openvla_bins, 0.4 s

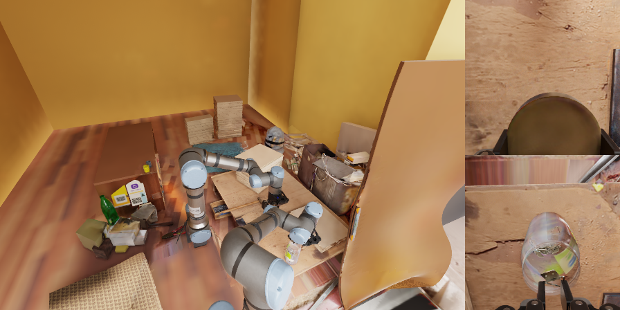R 342 465 1190, -8 72 69, -92 22 -33, 18. L 249 349 1373, 0 84 54, -92 21 -34, 81. Camera 1210, 0 -84 -54

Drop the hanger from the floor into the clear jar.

128 128 128 129 128 127 123 128 128 128 128 128 128 117
